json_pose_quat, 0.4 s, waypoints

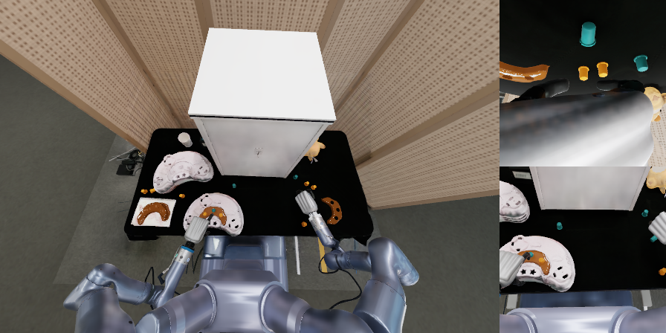R 379 -354 89, 41 -50 -77, 78 63 0, 35, tips 5 99 113, -7 129 139, -14 88 86, -30 82 72, -47 87 67. L 230 172 72, 12 -28 -95, 97 -18 17, 74, tips -14 93 131, -8 152 141, 8 84 88, 24 83 75, 41 91 65. Camera 222 -24 901, 37 -1 -93, 0 -100 2
{"right": {"position": [0.379, -0.354, 0.089], "rotation": [0.309, 0.405, 0.848, -0.145], "gripper": 0.035, "thumb": [0.005, 0.099, 0.113], "index": [-0.007, 0.129, 0.139], "middle": [-0.014, 0.088, 0.086], "ring": [-0.030, 0.082, 0.072], "little": [-0.047, 0.087, 0.067]}, "left": {"position": [0.230, 0.172, 0.072], "rotation": [0.148, 0.766, 0.623, -0.044], "gripper": 0.074, "thumb": [-0.014, 0.093, 0.131], "index": [-0.008, 0.152, 0.141], "middle": [0.008, 0.084, 0.088], "ring": [0.024, 0.083, 0.075], "little": [0.041, 0.091, 0.065]}}

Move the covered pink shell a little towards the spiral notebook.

{"right": {"gripper": 0.034}, "left": {"position": [0.233, 0.167, 0.045], "rotation": [0.150, 0.767, 0.623, -0.045], "gripper": 0.080}}
